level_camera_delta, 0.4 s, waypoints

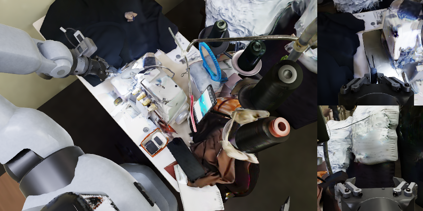R 407 733 -43, 49 29 82, 86 3 -52, 90. L -160 839 431, 45 85 29, 53 1 -85, 15. Camera 973, 0 94 33, 100 0 0

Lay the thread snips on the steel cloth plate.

L512510486500500500485
